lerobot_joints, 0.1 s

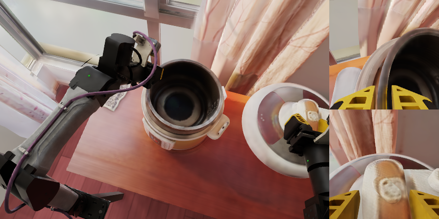R joints -2 72 80 -30 -3 -3, 396 -283 376, 92 3 -39, 4 -100 2, 47. L joints -12 101 97 -35 18 -7, 476 128 277, 65 -45 -61, -34 -89 29, 12. Camera 151 -2 839, 34 11 -93, 31 -95 0
{"right_j1.pos": -1.6, "right_j2.pos": 72.3, "right_j3.pos": 79.9, "right_j4.pos": -30.3, "right_j5.pos": -3.4, "right_j6.pos": -2.5, "right_grip.pos": 51, "left_j1.pos": -12.2, "left_j2.pos": 101.2, "left_j3.pos": 96.8, "left_j4.pos": -35.4, "left_j5.pos": 17.6, "left_j6.pos": -7.4, "left_grip.pos": 13}

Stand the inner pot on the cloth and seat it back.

{"right_j1.pos": -1.7, "right_j2.pos": 72.3, "right_j3.pos": 79.8, "right_j4.pos": -27.7, "right_j5.pos": -3.4, "right_j6.pos": -2.6, "right_grip.pos": 2, "left_j1.pos": -11.2, "left_j2.pos": 100.4, "left_j3.pos": 88.9, "left_j4.pos": -28.2, "left_j5.pos": 20.3, "left_j6.pos": -8.4, "left_grip.pos": 0}
